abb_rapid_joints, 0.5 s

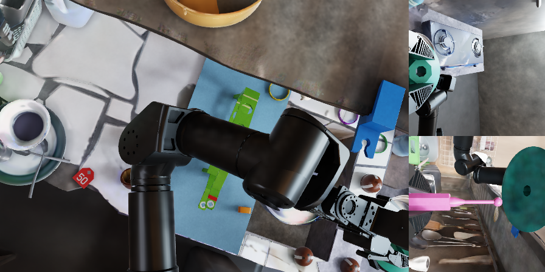R joints 31 -23 -23 -143 -47 8 59, 293 -145 580, 36 88 30, 92 -40 6, 22. L joints -93 22 -40 -114 115 70 8, 264 -148 752, -7 -91 -41, -100 9 -3, 33. Camera 217 299 1380, 16 -7 -98, 33 -94 12
T_ROB_R: MoveAbsJ [31.4,-22.9,-23.2,-143.2,-47.3,8.2,59.0], vmax, fine, tool0;
T_ROB_R: g_MoveTo 21.8;
T_ROB_L: MoveAbsJ [-92.8,22.1,-39.7,-113.5,115.4,70.3,8.1], vmax, fine, tool0;
T_ROB_L: g_MoveTo 32.5;

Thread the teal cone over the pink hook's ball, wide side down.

T_ROB_R: g_MoveTo 0.0;
T_ROB_L: MoveAbsJ [-107.4,23.2,-52.1,-108.6,124.9,68.8,16.8], vmax, fine, tool0;
T_ROB_L: g_MoveTo 0.0;
